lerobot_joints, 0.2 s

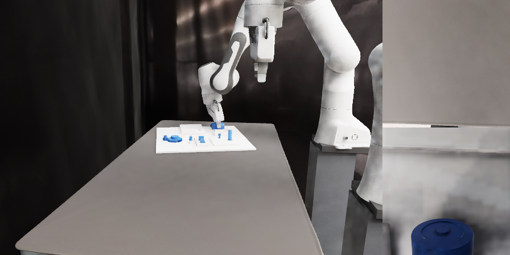R joints -11 31 -8 -127 -5 148 16, 473 -423 33, -20 -6 -98, 28 -96 0, 32. L joints 1 -38 0 -159 -1 121 45, 331 255 315, 1 -2 -100, 3 -100 2, 78. Camera 381 1052 374, 14 -96 -23, -99 -15 0
{"right_j1.pos": -11.0, "right_j2.pos": 30.7, "right_j3.pos": -7.6, "right_j4.pos": -127.2, "right_j5.pos": -5.2, "right_j6.pos": 147.6, "right_j7.pos": 15.9, "right_grip.pos": 42, "left_j1.pos": 0.8, "left_j2.pos": -38.3, "left_j3.pos": 0.4, "left_j4.pos": -159.0, "left_j5.pos": -0.9, "left_j6.pos": 121.2, "left_j7.pos": 45.1, "left_grip.pos": 100}

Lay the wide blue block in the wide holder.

{"right_j1.pos": -10.8, "right_j2.pos": 28.4, "right_j3.pos": -7.6, "right_j4.pos": -128.1, "right_j5.pos": -5.4, "right_j6.pos": 146.1, "right_j7.pos": 16.0, "right_grip.pos": 35, "left_j1.pos": 0.8, "left_j2.pos": -38.3, "left_j3.pos": 0.4, "left_j4.pos": -159.0, "left_j5.pos": -0.9, "left_j6.pos": 121.2, "left_j7.pos": 45.1, "left_grip.pos": 100}
